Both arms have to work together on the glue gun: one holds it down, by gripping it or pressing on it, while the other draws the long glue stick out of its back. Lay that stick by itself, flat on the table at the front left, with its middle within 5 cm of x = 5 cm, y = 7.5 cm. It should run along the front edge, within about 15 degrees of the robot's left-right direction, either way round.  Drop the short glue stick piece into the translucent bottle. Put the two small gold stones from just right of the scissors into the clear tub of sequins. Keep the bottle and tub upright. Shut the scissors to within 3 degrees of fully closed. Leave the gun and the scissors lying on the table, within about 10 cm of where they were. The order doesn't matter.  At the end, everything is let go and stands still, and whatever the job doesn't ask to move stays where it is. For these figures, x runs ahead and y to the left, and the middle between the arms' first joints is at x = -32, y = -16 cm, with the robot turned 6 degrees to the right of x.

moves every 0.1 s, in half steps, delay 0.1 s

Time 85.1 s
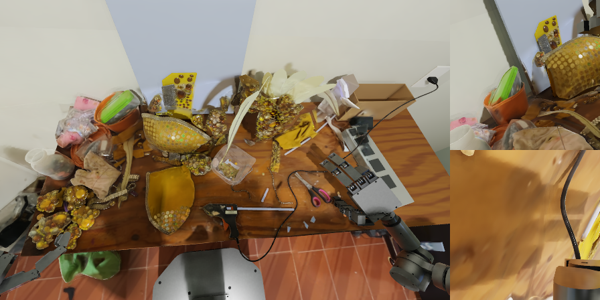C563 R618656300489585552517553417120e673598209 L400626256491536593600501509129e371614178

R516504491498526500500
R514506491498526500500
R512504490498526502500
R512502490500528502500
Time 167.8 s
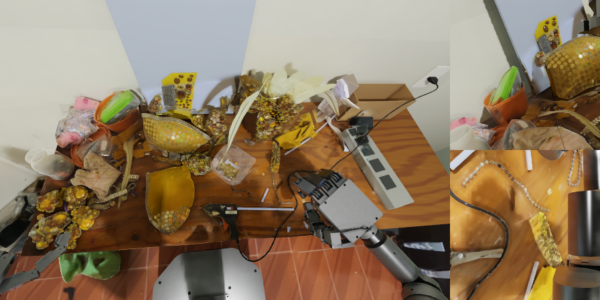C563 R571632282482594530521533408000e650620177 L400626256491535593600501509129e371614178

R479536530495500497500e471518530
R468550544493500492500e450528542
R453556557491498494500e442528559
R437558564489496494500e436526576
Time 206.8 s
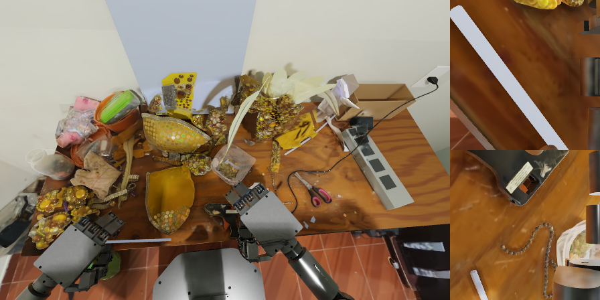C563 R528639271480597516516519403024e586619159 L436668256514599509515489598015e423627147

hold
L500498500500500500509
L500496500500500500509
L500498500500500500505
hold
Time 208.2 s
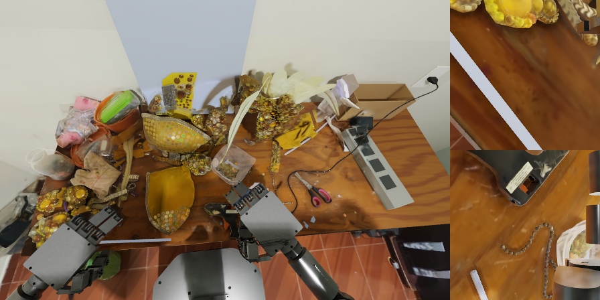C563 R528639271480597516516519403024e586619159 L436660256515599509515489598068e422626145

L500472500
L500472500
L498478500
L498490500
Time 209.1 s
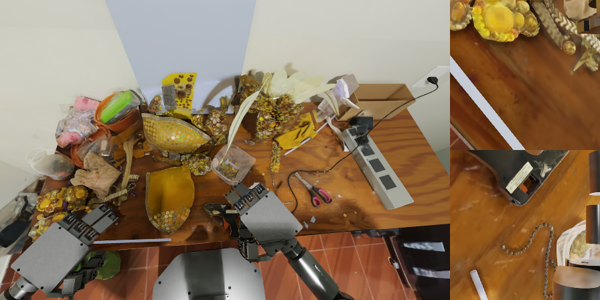C563 R528639271480597516516519403024e586620159 L435654256515599509515489598069e421626144

R494474525510508508500e500504508
R496462536513514513500e503506513
R501456543513518517500e504508517
R507458551513522517500e504510521
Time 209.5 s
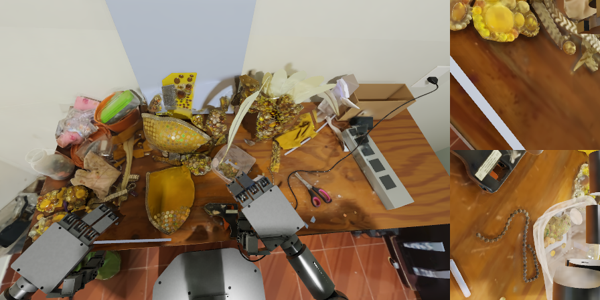C563 R528632279474593527505529404025e586620161 L435654256515599509515489598069e421626144

R517464553510528519500e503510523
R528478551504532517500e505510526
R536494549499534514500e504510528
R540514543490536516500e506510530
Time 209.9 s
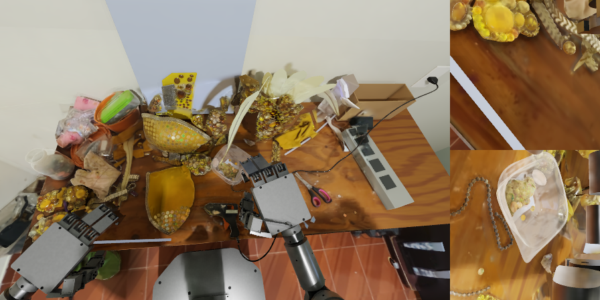C563 R533627290472588538479533408025e587622166 L435654256515599509515489598069e421626144

R546536535486536509500e506510530
R548556523478534506500e506508528
R546570512473532502500e506508528
R541576501471528500500e505506526
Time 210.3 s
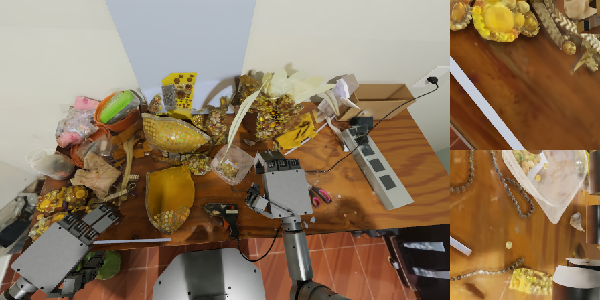C563 R543638295477592531455518413025e588624172 L435654256515599509515489598069e421626144

R535578491470524496500e505506524
R530572484471520494500e504504521
R523562480475514494500e502504517
R516548483480508496500e504502511
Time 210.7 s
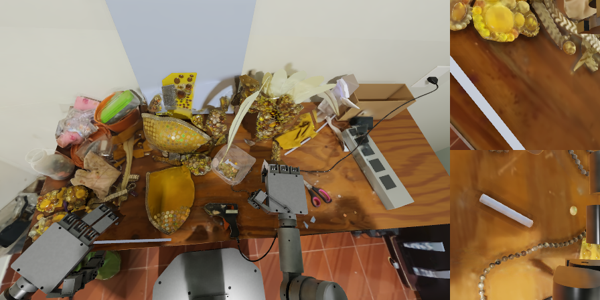C563 R550653292485598514442503418025e589625176 L435654256514599509515489598069e421626144

R508528490488506497500e503502507
R503510495e502500502
hold
hold
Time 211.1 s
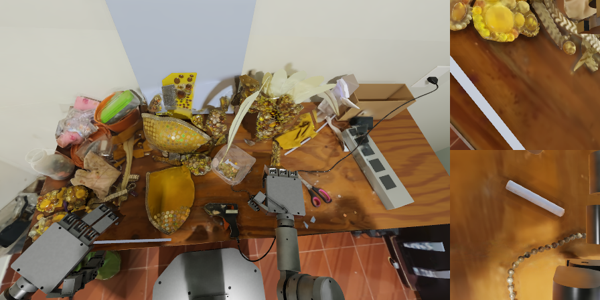C563 R551656291487599510440500420025e590626178 L435654256514599509515489598069e421626144

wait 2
R508510502502500500500e510504500
R525534506507500497500e528510502
R541550509510500492500e542512503
R538540506510498492500e534510501
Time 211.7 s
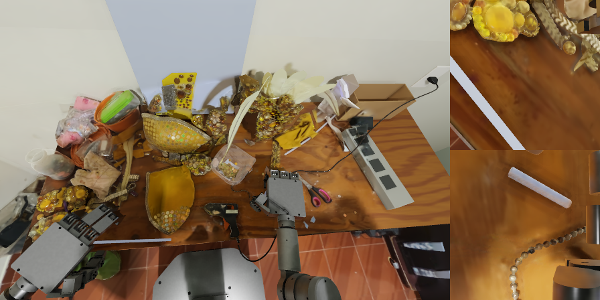C563 R555662292487598513440503420025e593627178 L435654256514599509515489598069e421626144

R520516502505498495500e516504500
R506504501
hold
hold
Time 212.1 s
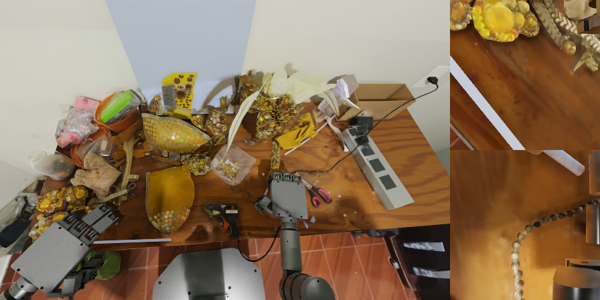C563 R558665292490598515441507420025e596628178 L435654256514599509515489598069e421626144

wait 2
R500508500
R500516500
R500514500
R502508500
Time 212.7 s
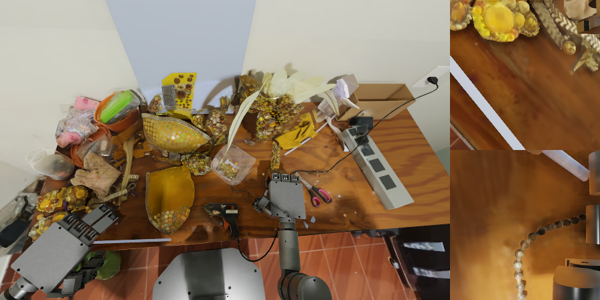C563 R557667292489598515441506419025e596628178 L435654256514599509515489598069e421626144

R496504489
R488502479498500502500
R485502474
R487502475
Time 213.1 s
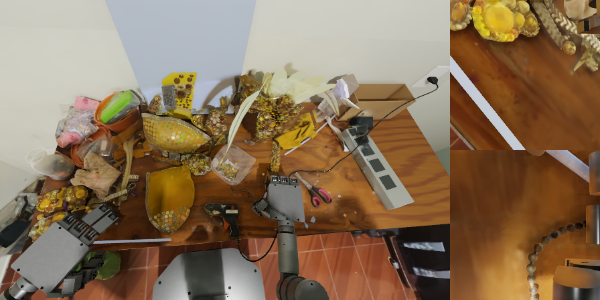C563 R556667289489598515441506419024e597628177 L435654256514599509515489598069e421626144

R492500482
R491502484493484503500
R490502481489470504500
R488504479493464505500
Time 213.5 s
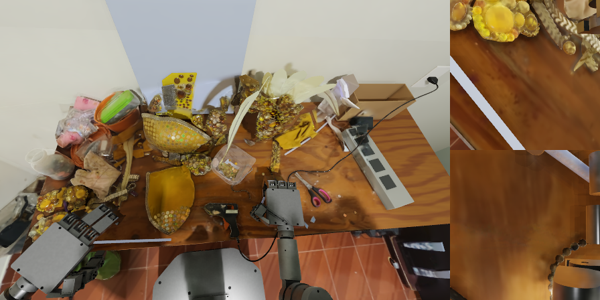C563 R554667285487599509450502413025e601628174 L435654256514599509515489598069e421626144

R488502481497462503500
R492502480498462502500
R494502480498464500500
R497502477500476500500
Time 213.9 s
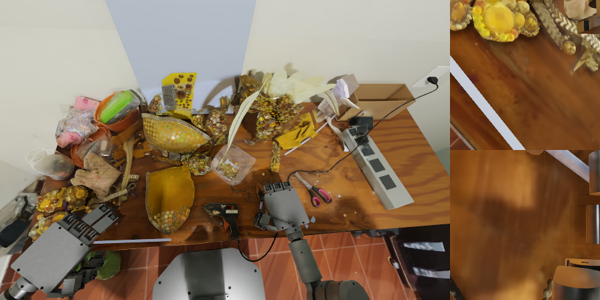C563 R552667281484599504475500403025e615629174 L435654256514599509515489598069e421626144

R498500473500488500500
R498502471500492500500
R499502475
R499502475
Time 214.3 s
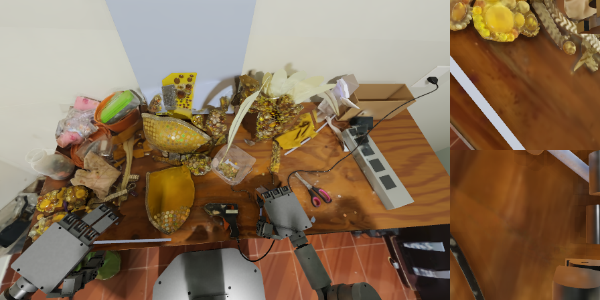C563 R551667276483598503482500402025e622629173 L435654256514599509515489598069e421626144

R500500473
R500500471
R500502473
R499502477500514500500
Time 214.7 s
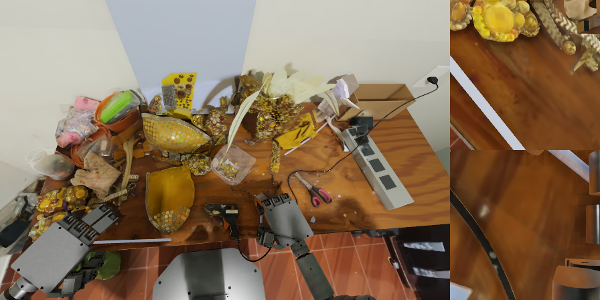C563 R551667270483599503482500402025e619627166 L435654256514599509515489598069e421626144

R500500480500530500500
R500502480498534500500
R502502480498534498500
R500500480500536498500
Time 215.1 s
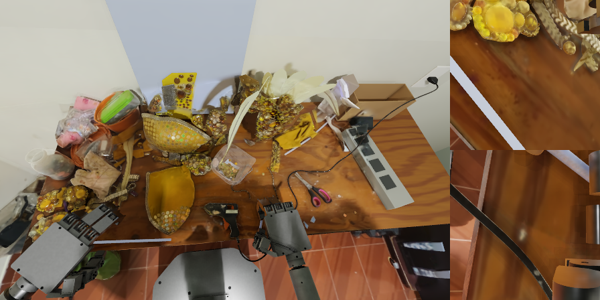C563 R551667266484598506460500408025e606624157 L435654256514599509515489598069e421626144

R498502479500538498500
R493500478500526498500
R491500477500514500500
R491500477500510500500
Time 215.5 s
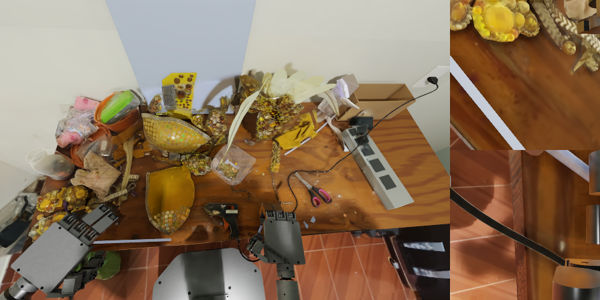C563 R550667262486598510443500418025e596621154 L435654256514599509515489598069e421626144

R495500487
R499502496
Re493494494
R500494500e490492490
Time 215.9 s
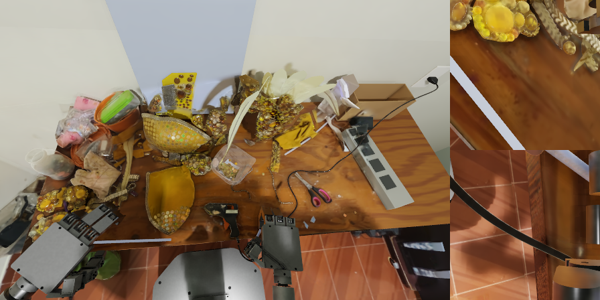C563 R549667260486598510441500419025e594620153 L435654256514599509515489598069e421626144

R500488498
R500482498
R500474500
R500472500
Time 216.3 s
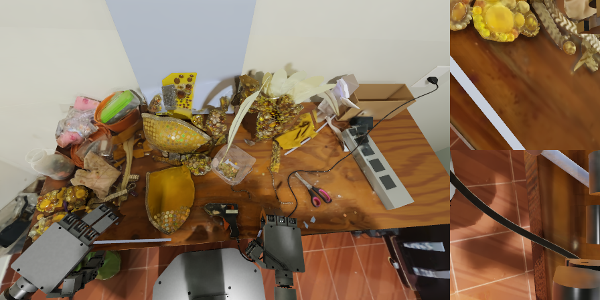C563 R549664260487599510441500419025e592619151 L435654256514599509515489598069e421626144

R500472500
R500472500
R498474500
R498486500
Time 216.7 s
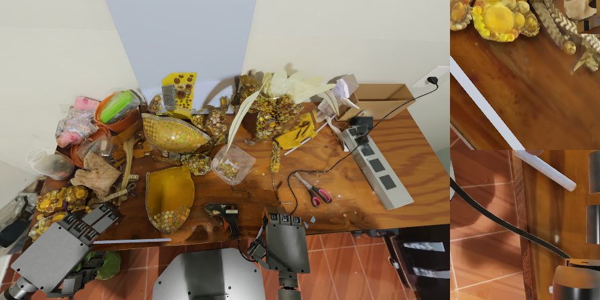C563 R549658260487599510441500419025e591617149 L435654256514599509515489598069e421626144

hold
hold
hold
R502500502e500500500
R506500511502498502500e502502500
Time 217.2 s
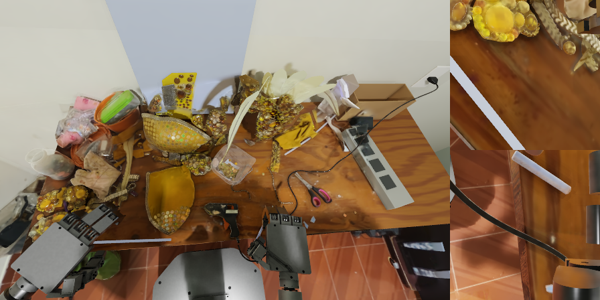C563 R549658260487599510441500419025e591617149 L435654256514599509515489598069e421626144

R513498523505496503500e505504503
R519496533508494502500e507506506
R524494542510492502500e508506508
R529492547511492505500e512508509
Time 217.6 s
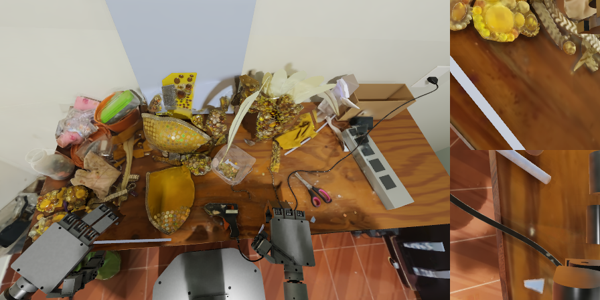C563 R553657266483598514444502417025e592618150 L435654256514599509515489598069e421626144

R536490549514490503500e514510511
R542488550514486503500e516510512
R547486549512484501500e516510512
R549482546510484500500e515510514
